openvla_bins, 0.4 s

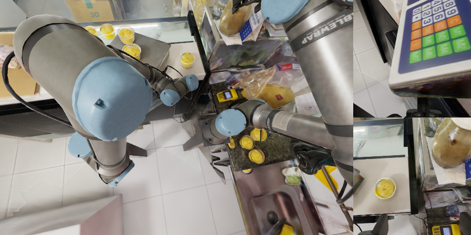R 257 -408 495, -13 -18 97, 99 -12 11, 87. L -142 -173 827, -71 -4 70, 36 -88 31, 0. Camera 746, 7 -31 -95

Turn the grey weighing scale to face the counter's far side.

128 128 128 128 128 128 255 122 130 126 127 129 130 0
